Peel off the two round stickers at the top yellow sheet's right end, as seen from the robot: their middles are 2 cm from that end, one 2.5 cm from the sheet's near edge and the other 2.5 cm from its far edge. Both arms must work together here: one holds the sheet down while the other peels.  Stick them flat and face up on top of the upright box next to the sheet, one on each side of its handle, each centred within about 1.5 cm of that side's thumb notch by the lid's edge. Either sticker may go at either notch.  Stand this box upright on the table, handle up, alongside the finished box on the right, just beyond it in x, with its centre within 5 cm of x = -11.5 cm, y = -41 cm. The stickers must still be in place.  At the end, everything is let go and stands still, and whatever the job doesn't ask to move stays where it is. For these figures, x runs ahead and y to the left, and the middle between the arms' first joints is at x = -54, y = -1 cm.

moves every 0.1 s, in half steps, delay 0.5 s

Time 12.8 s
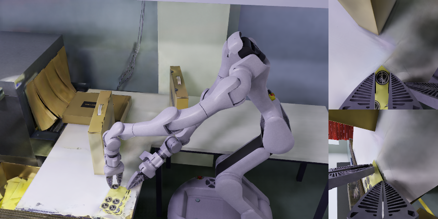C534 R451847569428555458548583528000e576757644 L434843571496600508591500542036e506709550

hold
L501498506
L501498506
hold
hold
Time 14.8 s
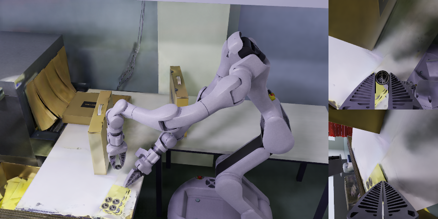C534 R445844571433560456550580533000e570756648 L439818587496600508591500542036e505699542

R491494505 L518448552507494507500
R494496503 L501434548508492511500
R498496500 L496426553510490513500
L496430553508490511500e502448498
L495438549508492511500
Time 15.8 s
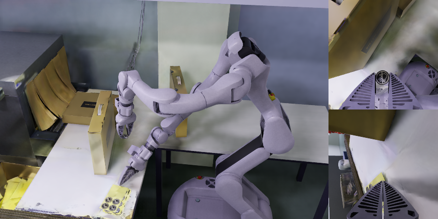C534 R440844574437563454551578537000e562753649 L446788617486597520586502551036e503680543

L482456569509492509500e496470531
L478458572509492509500e497464535
L464456572510492511500
L464462572512492510500
L462474570511492508500
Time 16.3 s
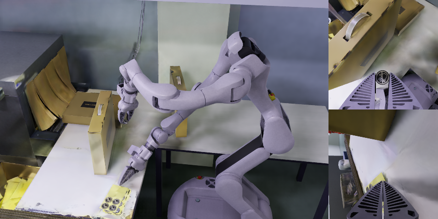C534 R440844574437563454551578536000e562753649 L446776632478594526582503558036e503676546

L456478571509492507500e499488551
L449486568509492509500e500490557
Re494500511 L445486567510492511500
Re494500511 L445490565509490509500
R487492508 L447494564509490509500
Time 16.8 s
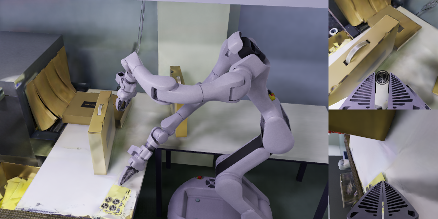C534 R440844574437563454551578536000e562753650 L439767649470589533577502564036e502672555

R496496501 L450500562509492509500
L452504559509494507500
L459506550507494507500
L466508543505494505500
L478516529505496503500
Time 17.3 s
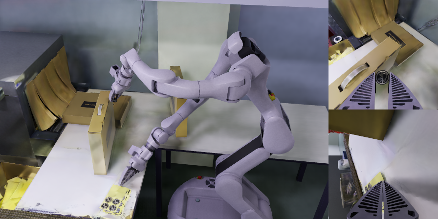C534 R440845574437563455551578537000e562753651 L427763664462585538572501569036e502671566

L486520518503498504500
L493516505
L496508501e497514496
L496504499e497510494
L503512493
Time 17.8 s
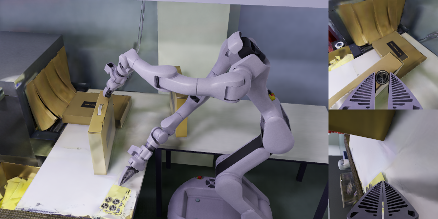C534 R440844574437563454551578537000e562753651 L416764678456579542568499574036e504673580

L499508494
L499506496
hold
hold
hold
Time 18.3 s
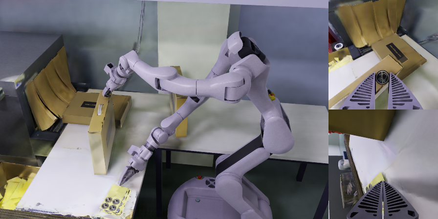C534 R440844574437563454551578537000e562753651 L415765679455578542567499574036e504675581

hold
hold
hold
L506506501
L512512502
L510514501
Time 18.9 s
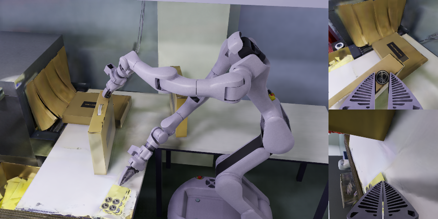C534 R440844574437563454551578537000e562753651 L415766678455579542567500574036e504676581

L504512501
L500504502502498500514
L500502502502498500514
L501500504502500500509
L500498502
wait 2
